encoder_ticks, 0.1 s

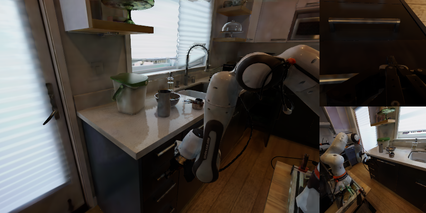R joints 17 50 -2 -127 -2 204 17, 567 155 -236, 41 11 -90, -4 99 11, 0. Camera 173 661 417, 62 -69 -36, -74 -67 1
2237,2617,2027,601,2021,4366,2240,0

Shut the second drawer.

2238,2637,2024,623,2023,4384,2239,0
